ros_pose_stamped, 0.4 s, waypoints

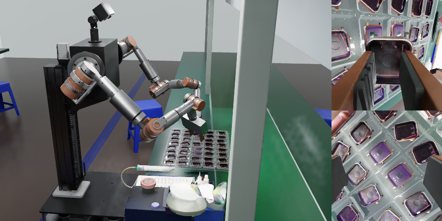R 514 -79 111, 17 44 -88, 76 -63 -17, 67. L 510 15 100, 2 -63 -78, 0 -78 63, 19. Camera 517 -1776 874, -10 93 -34, 99 10 0
right_pose: {position: {x: 0.5141, y: -0.0791, z: 0.1108}, orientation: {x: -0.887, y: -0.394, z: -0.172, w: 0.170}}
right_gripper: {position: 0.0674}
left_pose: {position: {x: 0.5096, y: 0.0150, z: 0.0997}, orientation: {x: 0.943, y: 0.004, z: 0.009, w: 0.334}}
left_gripper: {position: 0.0194}

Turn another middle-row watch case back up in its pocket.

right_pose: {position: {x: 0.5053, y: -0.0585, z: 0.1240}, orientation: {x: -0.695, y: -0.621, z: -0.258, w: 0.254}}
right_gripper: {position: 0.0665}
left_pose: {position: {x: 0.5007, y: -0.0049, z: 0.1000}, orientation: {x: 0.924, y: 0.002, z: 0.002, w: 0.382}}
left_gripper: {position: 0.0300}
